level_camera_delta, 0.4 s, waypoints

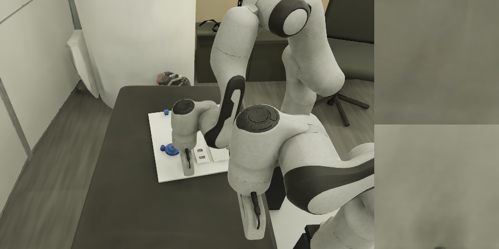R -7 887 689, 1 100 1, -18 0 98, 28. L 136 615 345, 6 100 -2, -3 3 100, 77. Camera 919, 0 71 71, 100 0 0

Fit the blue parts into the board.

R500501502500499501500
